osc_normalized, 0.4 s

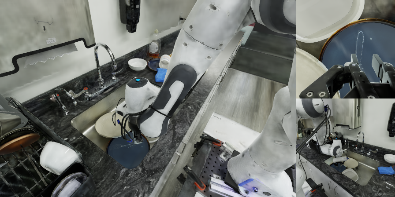R 462 143 -77, 0 0 -100, -79 62 0, 30. Camera 214 455 542, 41 -64 -66, -81 -59 7

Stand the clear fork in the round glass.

[0.000, -0.002, -0.092, 0.000, 0.000, 0.000, 0.31]
